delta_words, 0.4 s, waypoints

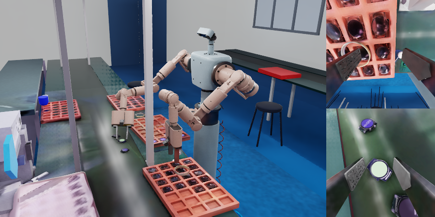R -271 830 1709, 0 78 -63, -100 0 0, 56. L 57 770 1363, 2 100 -1, -31 1 95, 82. Camera 851, 0 34 94, 100 0 0

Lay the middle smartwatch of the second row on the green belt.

R right 6 up 13 away 1 ccw 1 open 1 L right 0
